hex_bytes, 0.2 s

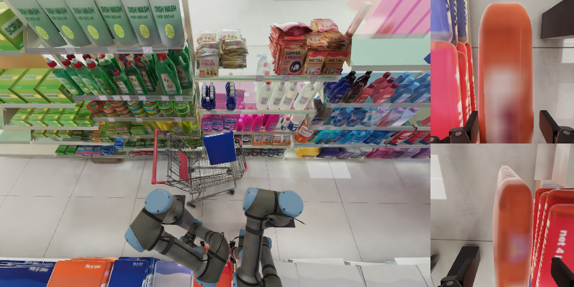R 74 1641 -31, -27 96 6, -2 6 -100, 88. L -143 1694 -25, 6 100 6, 1 -6 100, 71. Camera 740, -2 86 51, 100 3 0

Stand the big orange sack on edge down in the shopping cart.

8027FC8708008008000007FF8028008008008002FE
